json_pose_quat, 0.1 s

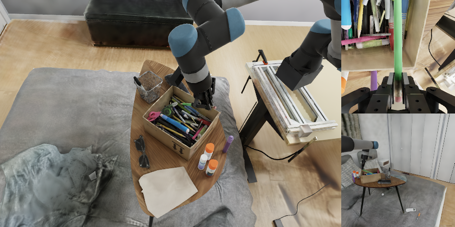R 687 127 181, -32 18 -93, -83 -54 18, 8. Camera 1004 483 783, -24 -51 -82, -90 43 0
{"arm": {"position": [0.687, 0.127, 0.181], "rotation": [0.002, -0.856, 0.482, 0.188], "gripper": 0.008}}

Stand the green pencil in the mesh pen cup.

{"arm": {"position": [0.688, 0.126, 0.197], "rotation": [0.022, -0.846, 0.496, 0.194], "gripper": 0.000}}
